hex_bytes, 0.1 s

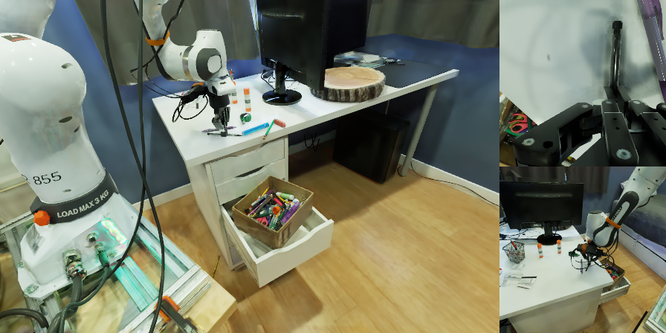R -135 425 832, 0 100 0, 25 1 97, 8. Camera 438, -5 58 81, 100 9 0

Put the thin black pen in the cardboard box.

800800800800800800FFF
